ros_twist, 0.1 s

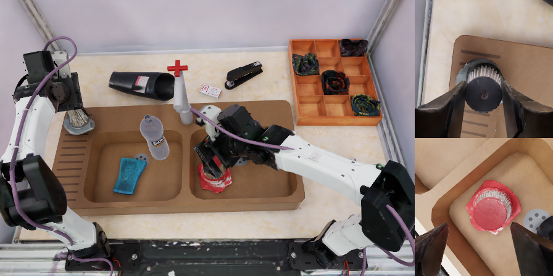R 231 -10 147, 33 61 -73, 79 -60 -14, 76. L 404 406 181, 64 17 -75, 18 -98 -7, 41. Camera -167 -31 964, 49 4 -87, 0 -100 -5

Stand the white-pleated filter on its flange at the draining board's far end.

right_twist: {linear: {x: -0.007, y: -0.013, z: -0.014}, angular: {x: -0.07, y: -0.12, z: 0.04}}
right_gripper: {position: 0.077}
left_twist: {linear: {x: 0.020, y: 0.013, z: -0.033}, angular: {x: 0.00, y: 0.00, z: 0.00}}
left_gripper: {position: 0.000}
